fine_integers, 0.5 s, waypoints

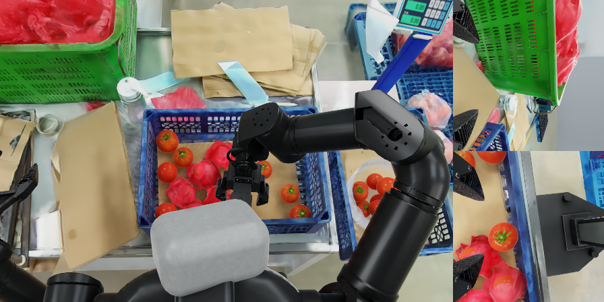R 293 -77 354, -20 1 -98, 14 99 -1, 78. L 377 455 509, 90 -34 -26, -35 -94 1, 92. Camera 12 -26 1397, 38 -1 -92, -2 -100 1
29330,-7743,35449,-2018,-29333,8,7823,37655,45465,50933,22875,-4087,17580,9240

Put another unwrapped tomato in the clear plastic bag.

28167,-5556,32421,-2153,-29238,9,7850,37655,45465,50933,22875,-4087,17580,9240
